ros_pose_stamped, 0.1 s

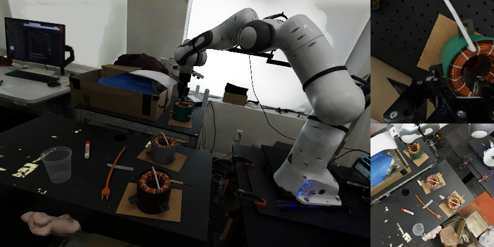R 532 -521 202, -1 -1 -100, -53 85 0, 44. Camera 406 577 572, 6 -90 -44, -98 -14 16
pose: {position: {x: 0.5316, y: -0.5211, z: 0.2021}, orientation: {x: 0.274, y: -0.962, z: 0.002, w: 0.004}}
gripper: {position: 0.0441}

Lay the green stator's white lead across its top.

pose: {position: {x: 0.5104, y: -0.5308, z: 0.2324}, orientation: {x: 0.328, y: -0.944, z: 0.001, w: 0.031}}
gripper: {position: 0.0344}
